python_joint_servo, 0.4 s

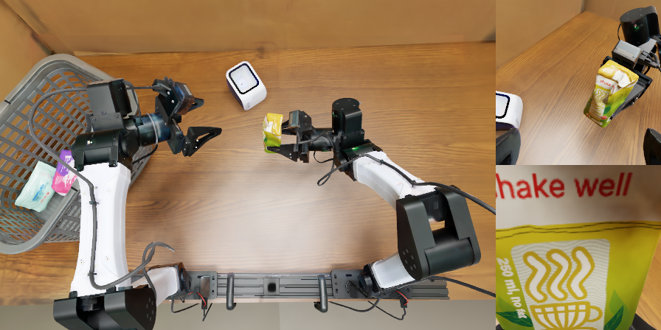R joints 14 99 51 16 -66 -29, 343 -2 186, 12 97 -20, 99 -11 3, 46. L joints 7 80 79 -49 60 39, 334 141 330, 42 -82 -38, -87 -48 9, 80. Camera 28 35 899, 33 3 -94, -1 -100 -4
right.servo_j([0.244, 1.721, 0.890, 0.284, -1.153, -0.499])
right.gripper.move(0.046)
left.servo_j([0.126, 1.391, 1.386, -0.858, 1.040, 0.677])
left.gripper.move(0.080)

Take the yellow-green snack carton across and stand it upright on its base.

right.servo_j([0.169, 1.925, 0.787, 0.671, -1.003, -0.344])
right.gripper.move(0.042)
left.servo_j([0.203, 1.460, 1.546, -0.982, 0.860, 0.567])
